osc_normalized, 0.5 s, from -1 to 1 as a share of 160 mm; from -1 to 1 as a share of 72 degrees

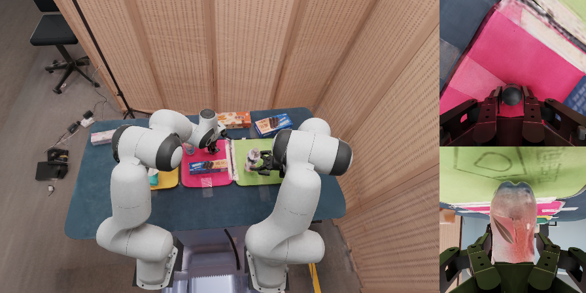R 430 -198 80, 16 94 -31, -99 16 -1, 61. L 527 27 22, -1 -2 -100, -76 -65 2, 26. Camera -122 -37 1183, 50 1 -86, 3 -100 0

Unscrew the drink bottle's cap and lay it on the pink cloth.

[0.000, 0.000, 0.000, 0.000, 0.000, 0.000, 0.49, 0.004, -0.004, 0.003, 0.004, 0.003, -0.002, 0.99]
